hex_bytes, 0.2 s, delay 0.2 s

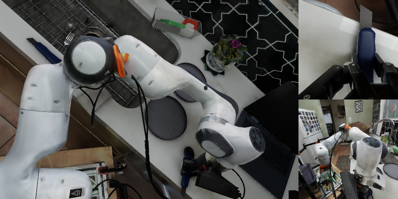R 501 842 65, -6 98 -20, -96 0 28, 30. Camera 856, 36 87 34, 92 -38 0

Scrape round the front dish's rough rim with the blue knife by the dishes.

80080080080580680973C
